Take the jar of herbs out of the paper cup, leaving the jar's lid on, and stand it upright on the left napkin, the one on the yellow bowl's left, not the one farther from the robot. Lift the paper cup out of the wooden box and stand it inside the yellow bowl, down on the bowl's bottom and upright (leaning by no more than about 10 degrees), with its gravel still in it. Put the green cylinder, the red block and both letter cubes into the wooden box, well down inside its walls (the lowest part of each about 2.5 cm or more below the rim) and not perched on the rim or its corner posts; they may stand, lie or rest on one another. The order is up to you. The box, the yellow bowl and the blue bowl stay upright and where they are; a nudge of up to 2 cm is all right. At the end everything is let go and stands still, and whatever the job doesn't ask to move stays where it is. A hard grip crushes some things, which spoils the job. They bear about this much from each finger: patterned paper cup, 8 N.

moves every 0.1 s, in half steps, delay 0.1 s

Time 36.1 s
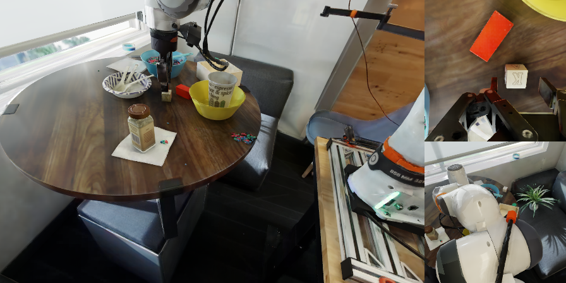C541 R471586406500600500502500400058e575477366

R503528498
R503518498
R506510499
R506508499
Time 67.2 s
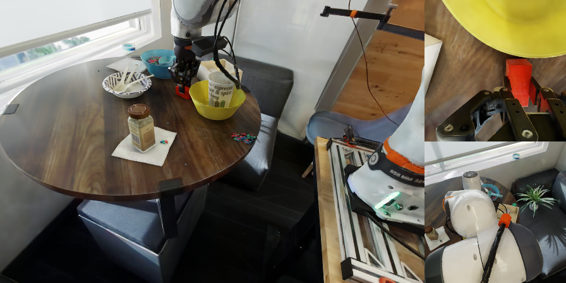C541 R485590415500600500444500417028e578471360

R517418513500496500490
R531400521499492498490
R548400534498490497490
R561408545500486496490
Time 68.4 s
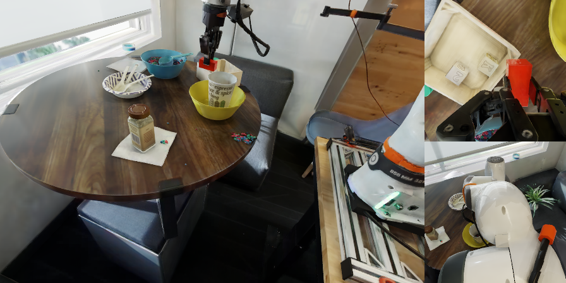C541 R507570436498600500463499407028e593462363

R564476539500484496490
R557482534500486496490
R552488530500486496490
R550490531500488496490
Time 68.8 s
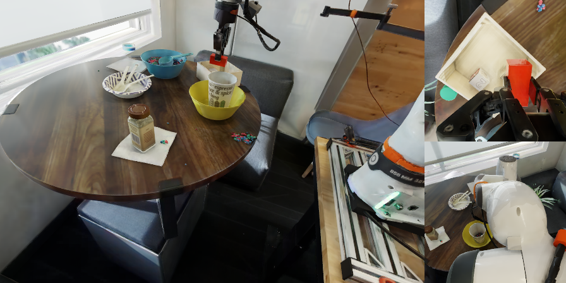C541 R514569443498600500469499405028e595461364

R543490526500490496490
R535496521501494497490
R530500515501494497490
R523504512
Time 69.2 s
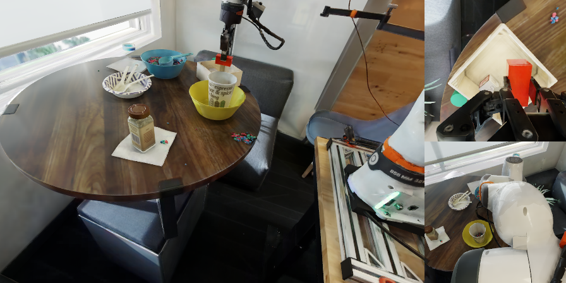C541 R519570446499600499474499403028e596461365

R520504514
R516504516
R516504519502498499490
R514506520
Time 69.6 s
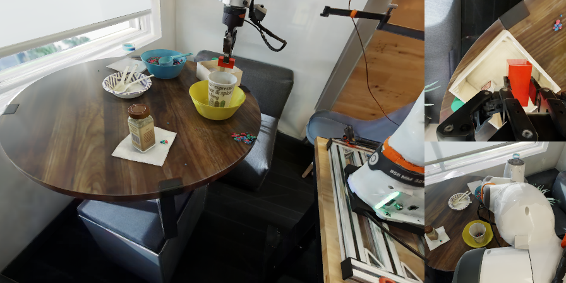C541 R522573447500600499476499403028e597461365

R511506519502498499490
R507502517
R505500516
R502498515
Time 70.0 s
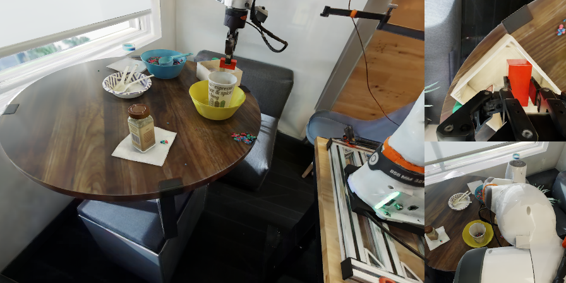C541 R523574447500600498477499403028e597461366

R500498516
R500496516
R500496516
R499496514
R496498509
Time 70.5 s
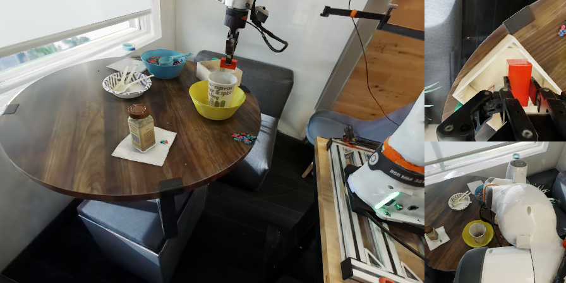C541 R524573448500600499477499403028e597461366

R494498506
R492498502
R494498501
R496500500
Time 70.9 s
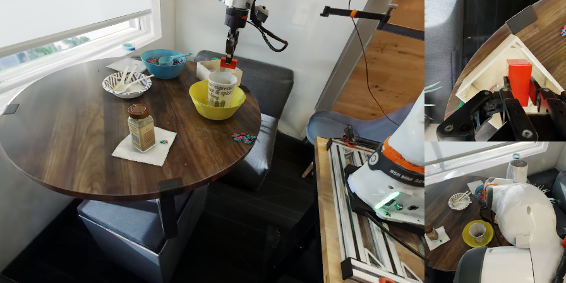C541 R524573449500600500477500403028e597462366

hold
hold
hold
hold
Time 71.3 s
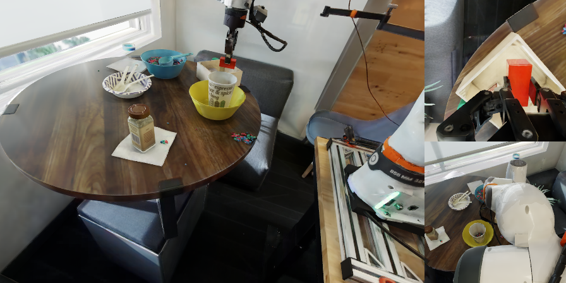C541 R523574449500600500477500403028e596462366

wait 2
R501522497
R502546496
R502568496
R501584497
R500576496
R499560494
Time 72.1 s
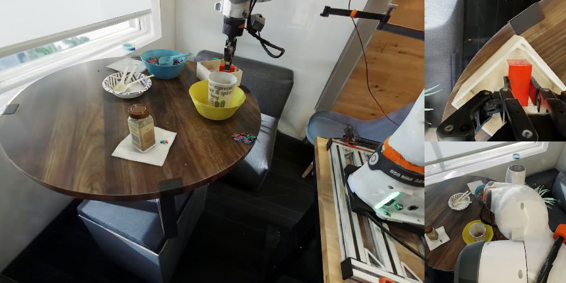C541 R524582449502600499476500403028e593464368

R498536492
R497518490501498506490
R497508490501498506490
R497504490500498507490
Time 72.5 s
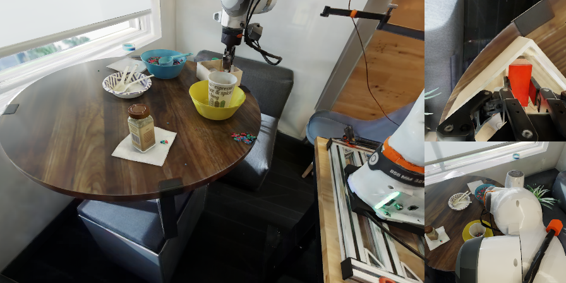C541 R524588450503600500476501403028e590466369

R498504489499498505490
R498504489
R500504488
R501504490
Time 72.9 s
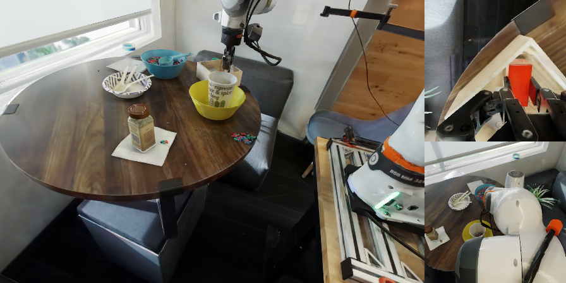C541 R523588450502600500476500403028e590466369

R502500492499498503514
R503496494499500503513
R502494496499500503513
R503492498501500502507
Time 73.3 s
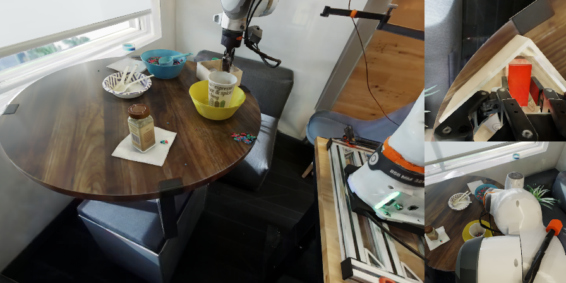C541 R523589449500600500477500403041e591466369

R503494498
hold
hold
hold
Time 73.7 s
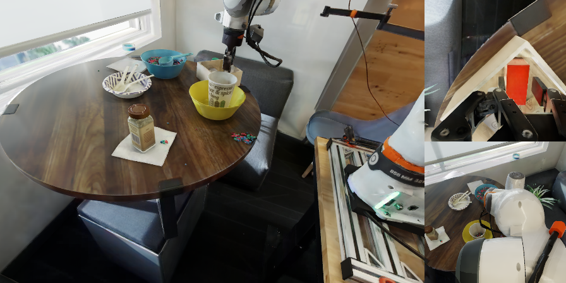C541 R524588448500600500477500403041e592465369

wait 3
R496478509499496498500
R495456515499490498500
R486442531499478498500
R481434543499466498500
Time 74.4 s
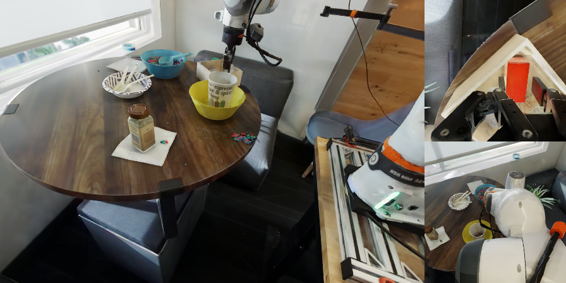C541 R523585450499600500481500402041e592465369

R478446554498458497500
R477462560498454497500
R473480565499452494500
R469494567499450494500
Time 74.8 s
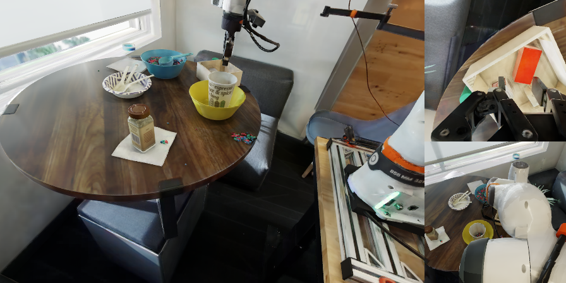C541 R520576456497600501503501400041e593466371

R475506552498464492500
R474508550498468492517
R476508546496470493517
R475504545497470495515
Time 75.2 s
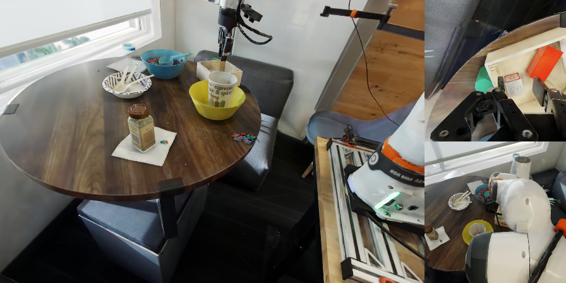C541 R517576463498600501521501402052e590469375

R480504537497478495506
R482504533497480495500
R484504528497482495500
R486504527497482495500
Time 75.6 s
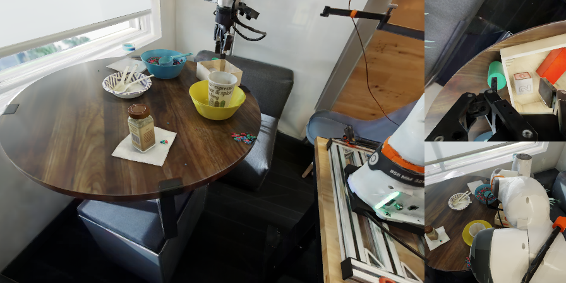C541 R516576466498600501530502405058e589472377

R486504527497484495500
R486506527497484495500
R486506527497484495500
R489506520497488495500
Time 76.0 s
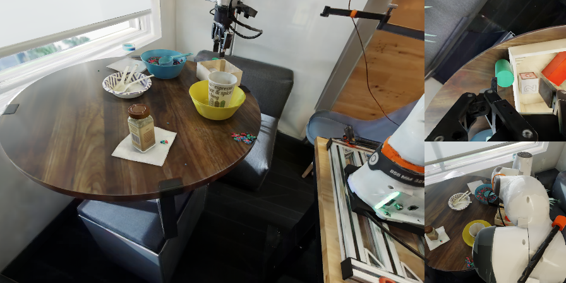C541 R514575470498600501538502408058e588474379

R490506515497492495500
R494506510497496495500
R495506507497496495500
R497506506497498495500
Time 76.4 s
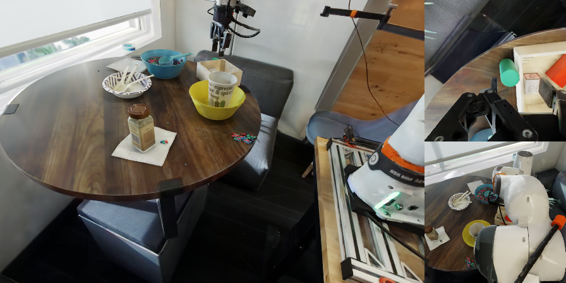C541 R513575471498600501541502409058e587475381

R496506505497498495500
R495506507
R494504506
R496502505
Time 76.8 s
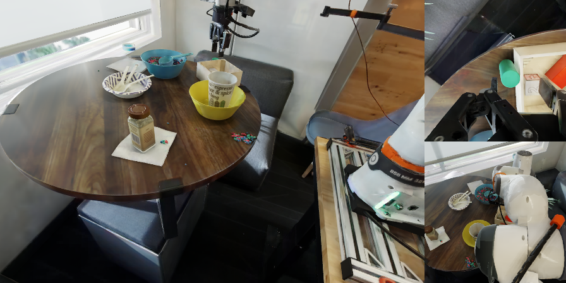C541 R513576471500600499542500409058e586477381

hold
hold
R502496499
R502498496
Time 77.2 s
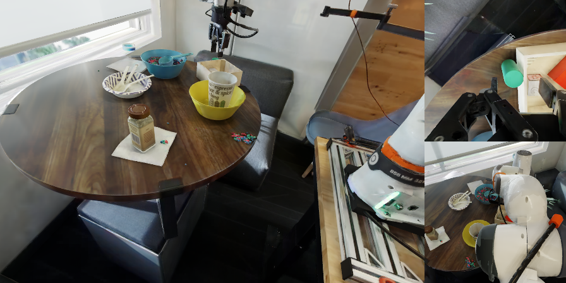C541 R513576472500600499542499409058e585478382

R502498496
R502498496
R502498496
R502498496
R502498496
R502498496500522500500
R502498496500544500500
R502498496500574500500
R502498496500596500500
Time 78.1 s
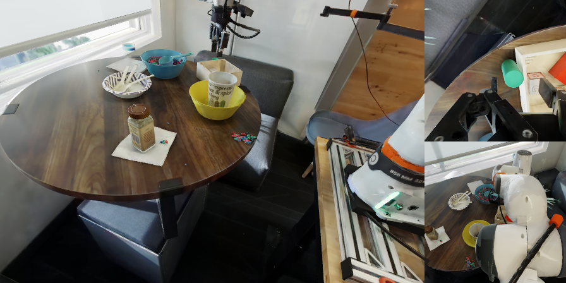C541 R513576472500600499527499404058e585478382

R500498496500612500500
R499500494500620500500
R498502492500626500500
R498504492500628500500
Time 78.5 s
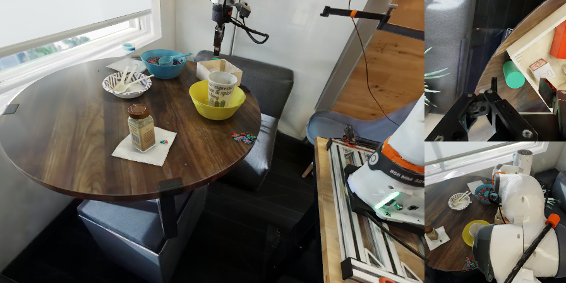C541 R513575472500600500479500402058e584477381

R499506494500620500500
R499508494500610500500
R498508497500588500500
R498508497500570500500
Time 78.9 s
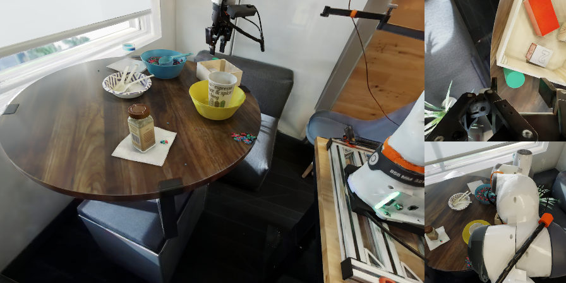C541 R513575472500600500426500433058e582477379

R498508497500544500500
R498506497500526500500
R498506497498516501500
R498506497498512501500
